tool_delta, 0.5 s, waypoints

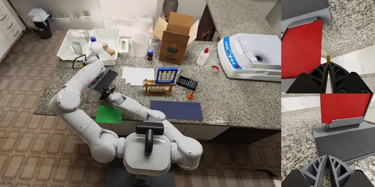R -306 1059 694, -63 45 64, 71 0 71, 4. L -399 855 740, -54 71 46, -66 -1 -76, 6. Camera 1079, 1 84 54, 100 -1 0

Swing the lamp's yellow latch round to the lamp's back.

R490503501500498500499 L497511504515500514494
